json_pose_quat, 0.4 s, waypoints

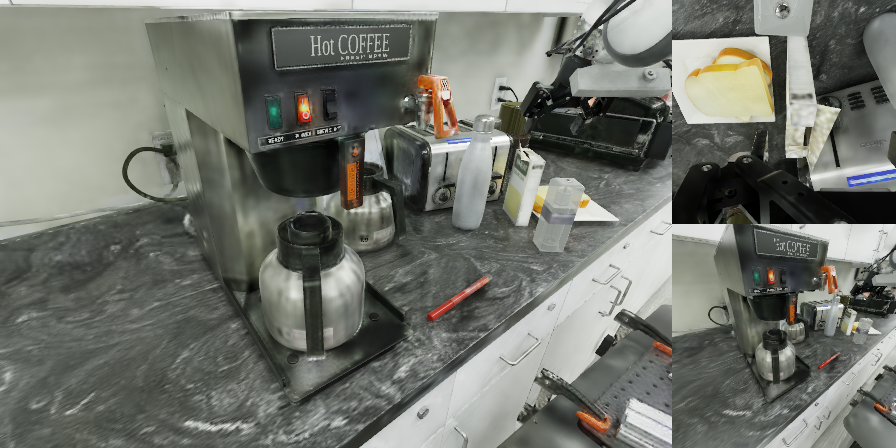R 439 -112 238, 35 -24 -91, 58 82 1, 86. Camera 50 628 428, 75 -45 -48, -52 -86 -2
{"arm": {"position": [0.439, -0.112, 0.238], "rotation": [0.208, 0.296, 0.930, -0.062], "gripper": 0.086}}

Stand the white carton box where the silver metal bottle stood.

{"arm": {"position": [0.432, -0.125, 0.222], "rotation": [0.203, 0.297, 0.931, -0.061]}}
